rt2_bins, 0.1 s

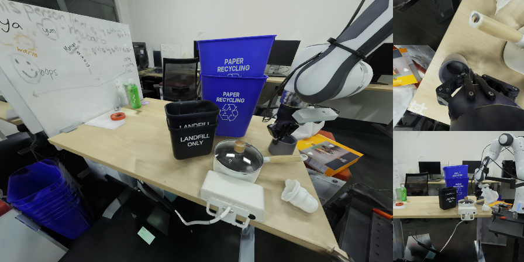R 462 -107 67, 0 0 -100, 46 89 0, 9. Camera 331 448 396, 65 -54 -53, -63 -78 2

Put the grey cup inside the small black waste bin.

0 128 128 130 128 128 128 255
